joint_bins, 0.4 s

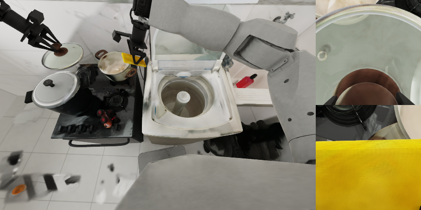R joints -83 -24 81 79 -20 -46 78, 622 83 179, -15 37 -92, 98 14 -10, 69. L joints 93 51 -93 -47 32 -12 98, 715 440 223, -9 -49 -87, -98 18 0, 46. Torso joints -357. Base. Head -12 66. Camera 173 45 555, 41 -8 -91, -18 -98 1

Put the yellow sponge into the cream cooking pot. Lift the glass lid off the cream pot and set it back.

117 154 135 98 136 134 130 168 128 128 128 128 128 128 128 101 128 128 128 128 128 128
